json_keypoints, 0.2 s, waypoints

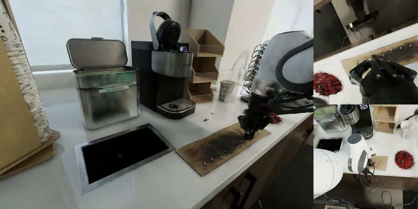R 408 -51 21, 1 0 -100, 39 92 0, 10. Camera 262 484 331, 74 -53 -42, -56 -83 4
{"arm": {"points": [407.2, -50.9, 140.7, 402.0, -65.3, 20.7, 413.7, -37.3, 20.7]}}

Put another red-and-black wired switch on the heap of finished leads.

{"arm": {"points": [407.1, -51.1, 140.7, 403.8, -60.9, 20.7, 411.7, -42.1, 20.7]}}
